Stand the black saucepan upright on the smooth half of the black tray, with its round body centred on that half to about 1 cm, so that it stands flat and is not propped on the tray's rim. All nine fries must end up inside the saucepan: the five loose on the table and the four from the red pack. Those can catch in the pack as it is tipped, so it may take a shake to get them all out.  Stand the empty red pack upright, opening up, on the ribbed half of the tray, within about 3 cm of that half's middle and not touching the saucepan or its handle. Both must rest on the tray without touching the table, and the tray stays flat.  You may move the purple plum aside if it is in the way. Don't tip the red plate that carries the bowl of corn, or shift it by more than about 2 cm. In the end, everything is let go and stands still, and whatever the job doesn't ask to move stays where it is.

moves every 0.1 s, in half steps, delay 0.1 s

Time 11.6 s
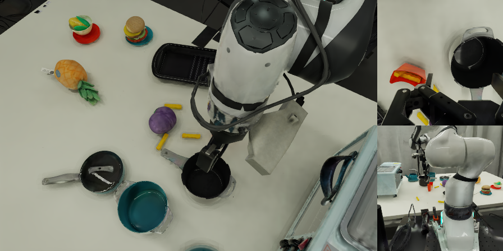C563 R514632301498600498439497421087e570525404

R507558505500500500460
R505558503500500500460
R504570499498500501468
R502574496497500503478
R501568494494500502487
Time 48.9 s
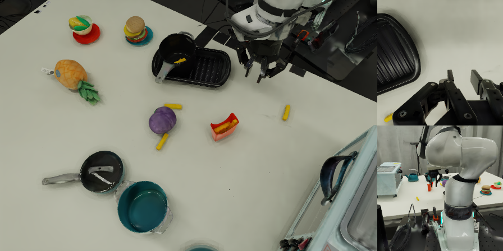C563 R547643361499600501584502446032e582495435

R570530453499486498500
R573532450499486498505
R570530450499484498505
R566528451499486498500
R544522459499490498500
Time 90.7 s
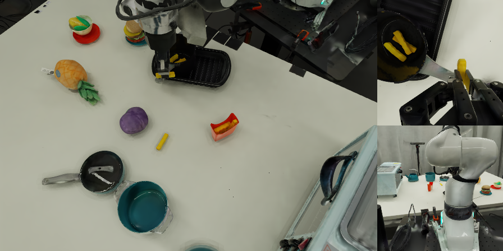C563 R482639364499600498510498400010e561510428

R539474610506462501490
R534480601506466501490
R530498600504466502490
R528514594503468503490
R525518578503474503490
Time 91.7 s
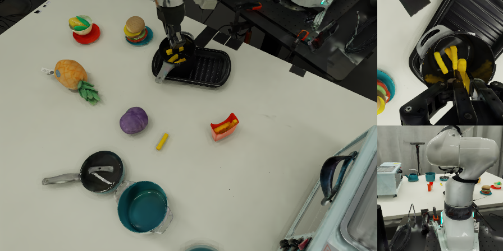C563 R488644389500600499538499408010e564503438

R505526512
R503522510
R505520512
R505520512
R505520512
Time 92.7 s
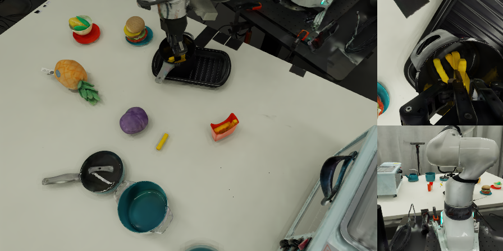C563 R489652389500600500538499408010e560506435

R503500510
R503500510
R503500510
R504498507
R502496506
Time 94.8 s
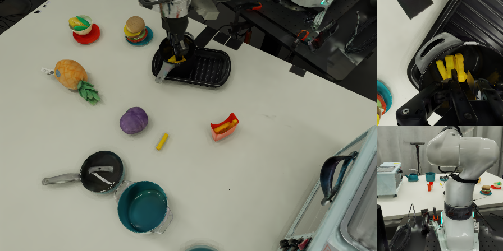C563 R489652391499600501539501408021e562505436

R497404471502486499500
R495400447500476497500
R495432421500472497505
R492466405500470497505
R490494415500472497500
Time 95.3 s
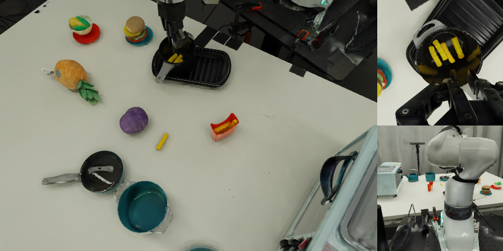C563 R488636383498600501547502412024e567501438

R486514413501472494500
R481524410501472494500
R477526415501474494500
R476530408501474494500
R475532404502472496500
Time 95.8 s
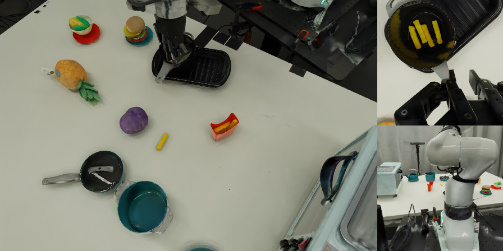C563 R487636367498600500560502420026e564505432

R477530412502474496500
R479536408501472494506
R478540404501472494506
R479538414499474496500
R478542410499474496500
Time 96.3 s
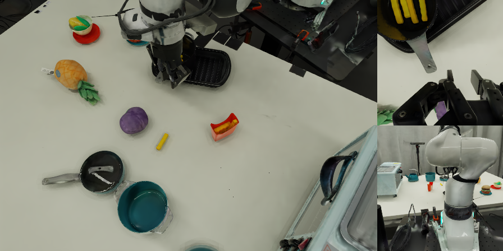C563 R485640352498600501571502429032e559514425

R478546407501472494500
R479544414501474494500
R479546408501474494500
R478546410499474496500
R479544414499474496500
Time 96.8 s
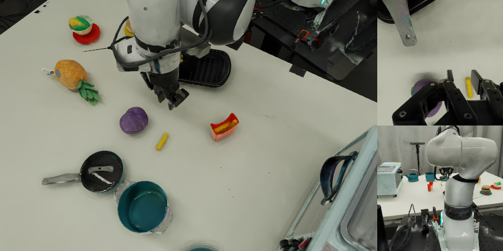C563 R483644340498600501579502438032e555523418

R482536434499480496500
R483534444499484496506
R485530450499484496506
R488526453499484496500
R490524456499486496500
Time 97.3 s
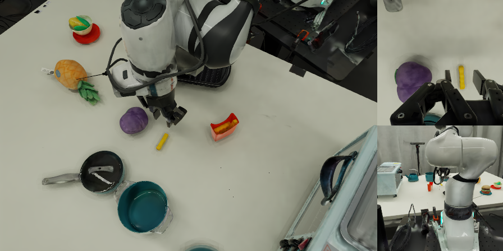C563 R481649330498600501584502446038e553533413

R492524462499488496500
R493524467499488496500
R493522469499488496500
R493522469499488496500
R496522470499490496500
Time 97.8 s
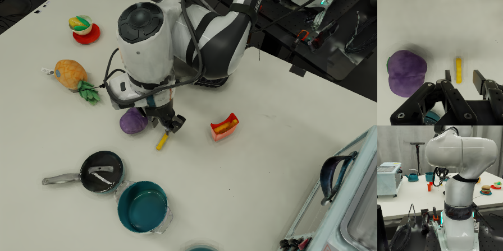C563 R480650325497600500586502450038e552538410

R497520474499490496500
R498518481501492494500
R499516486501492494500
R498514488499494496500
R500512490499494496500
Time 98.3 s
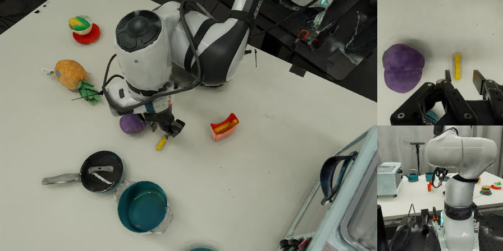C563 R480651323498600501587502451038e551541409

R501512492499494496500
R499512493499496496500
R499510493
R499506496
hold
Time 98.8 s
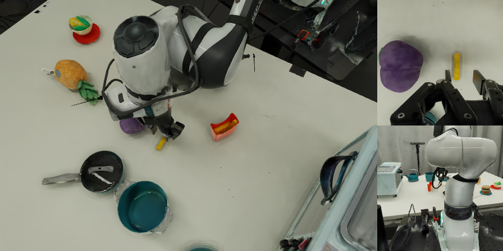C563 R480653322499600501588502453038e551544409

hold
R501496502
R503496503
R504498502
R504498502
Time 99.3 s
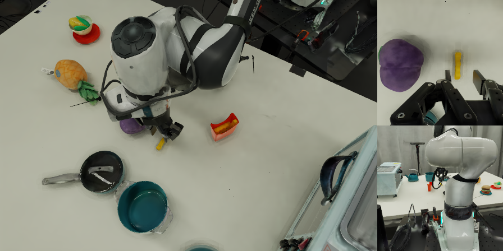C563 R479653322499600500588501453038e550545409

R506498501
R504498502
R504498502
R503498503
R503498503
R503498503
R503498503
R503498503
R503498503
R503498503
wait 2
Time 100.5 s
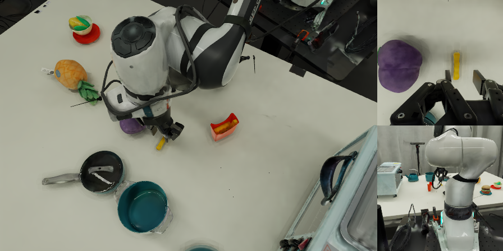C563 R480653322500600500588500453038e551544409

hold
hold
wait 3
R496524498
R495548497500498503500
R492560494
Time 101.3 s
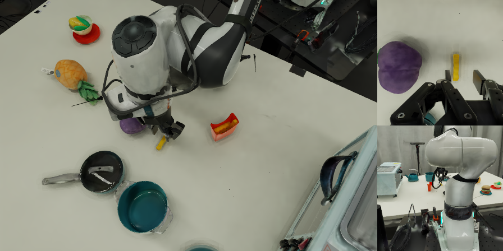C563 R480653323500600501588500453038e551544409

R491566489498496504500
R489556486498496504500
R487542485498496504500
R486528483497498505500
R485520484497498505500
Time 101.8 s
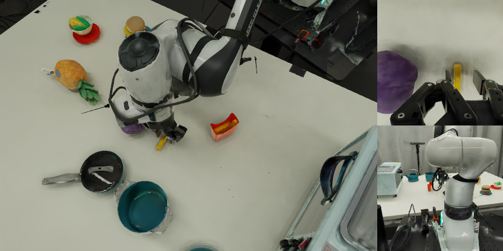C563 R482662324502600502589499454038e550548408

R483516483497498505500
R485514484497498505500
R485514484497498505500
R485514484497500505500
R485514484497500505461
R486514483497500505461
R487514485497500505464
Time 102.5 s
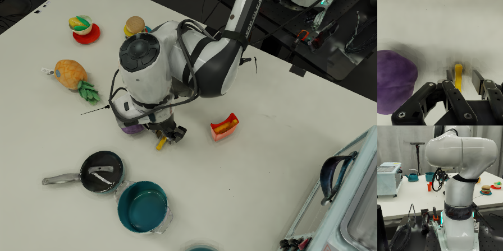C563 R481662324501600501589500455030e550548408

R490510488498500504475
R495476509500508503485
R500444531501518502490
R507418562501534502490
R519398590502546499490
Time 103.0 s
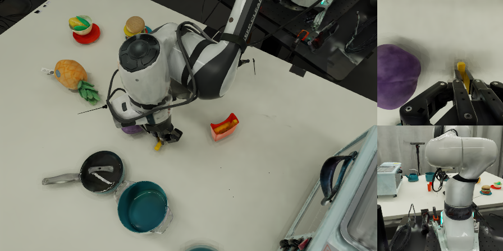C563 R479661323498600500587501452010e550547408

R533392613502554496490
R542392631501558494490
R549408633501556494490
R554424632501552494490
R555440618502544496490
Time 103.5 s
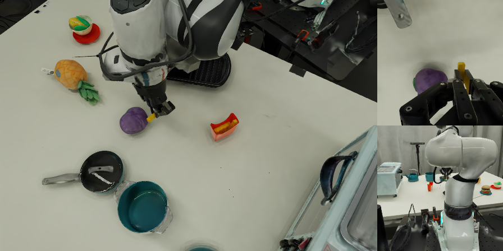C563 R477644339497600500567502426010e554527416

R555452615502544496490
R554458613502544496490
R552464607499540496490
R550468609499542496490
R551472613497544497490
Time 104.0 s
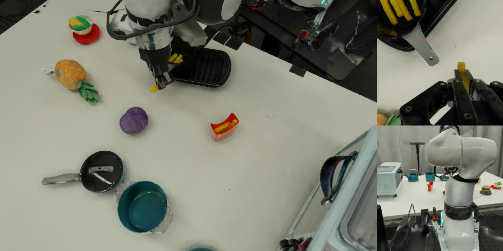C563 R480638356498600502547502412010e559514424

R549476607497540497490
R550480609499542496490
R552482610499542496490
R551486603497540497490
R549494604499542498490
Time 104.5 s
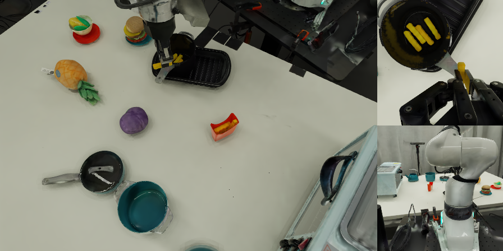C563 R481636373499600502525502403010e563507431

R551504606499544498490
R550506593497538497490
R547524570497526497490
R542534545497516497490
R540540530497510497490
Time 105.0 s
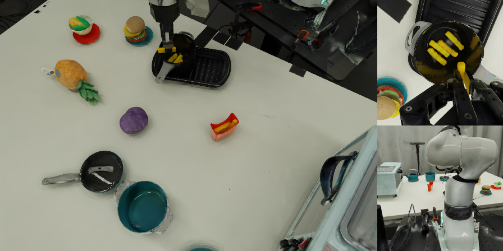C563 R484640387498600502508502400010e565503435

R535540521499508496490
R532532517499508496490
R534538519501506494490
R538544521501506494490
R541550521502506493490
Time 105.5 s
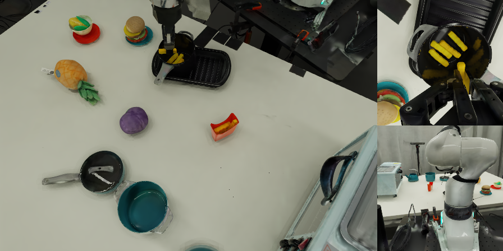C563 R483642387496600500507501400010e565504434

R543554524502506490490
R547558526502506490490
R547562526504506489490
R534542516501506494490
R526520510499506496490
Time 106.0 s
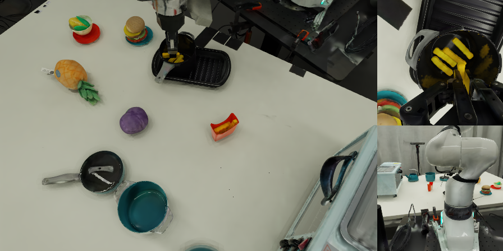C563 R486649389498600502507502400010e563505433

R524506507497506497490
R524500507497506497490
R524498507497506497490
R524498507499506496490
R524498507499506496490
R524498507499504496490
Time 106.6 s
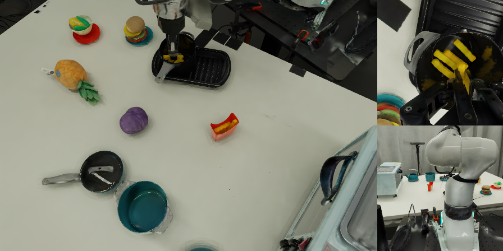C563 R486651389498600502506502400010e562506432

R521496506
R514492504
R508490504
R504492502
R503496500
